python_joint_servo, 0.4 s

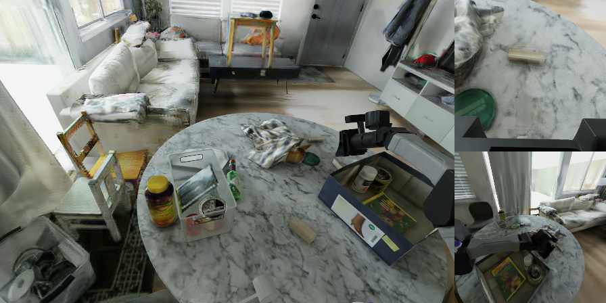R joints -37 153 145 -35 -8 -8, 535 -377 53, 67 -32 -67, -43 -90 1, 36. Camera 295 453 604, 59 -51 -63, -61 -79 6
arm.servo_j([-0.641, 2.670, 2.536, -0.611, -0.139, -0.145])
arm.gripper.move(0.036)

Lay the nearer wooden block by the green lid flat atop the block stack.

arm.servo_j([-0.629, 2.732, 2.560, -0.626, -0.126, -0.125])
